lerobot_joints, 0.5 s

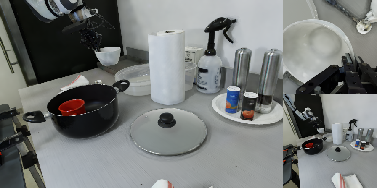R joints 16 29 6 -110 -25 149 2, 637 235 184, 26 -7 -96, -60 77 -21, 7. Camera 255 -683 384, 51 74 -43, 79 -60 -10
{"j1.pos": 15.9, "j2.pos": 28.9, "j3.pos": 5.8, "j4.pos": -109.8, "j5.pos": -25.3, "j6.pos": 148.8, "j7.pos": 2.2, "grip.pos": 8}

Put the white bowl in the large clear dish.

{"j1.pos": 3.1, "j2.pos": 33.1, "j3.pos": 5.7, "j4.pos": -103.4, "j5.pos": -20.7, "j6.pos": 149.7, "j7.pos": -15.5, "grip.pos": 0}
